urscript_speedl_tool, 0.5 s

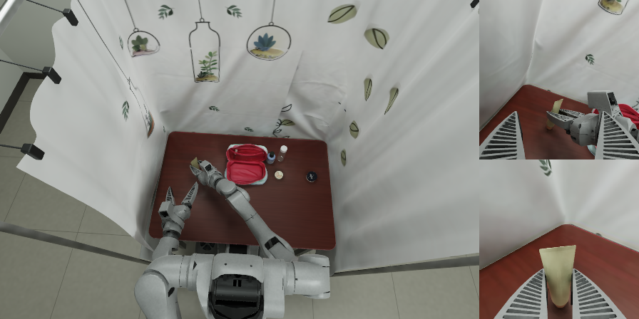R -215 1283 579, -58 52 62, 75 5 66, 38. L -235 1127 399, 5 35 93, 95 -31 7, 119. Camera 1365, 2 90 43, 100 -2 0

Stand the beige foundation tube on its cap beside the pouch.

speedl(in_tool([-0.009, 0.000, 0.005, 0.00, 0.00, 0.00]), a=5) # right
rq_move(187) # right
speedl(in_tool([0.000, 0.000, 0.000, 0.00, 0.00, 0.00]), a=5) # left
rq_move(2) # left
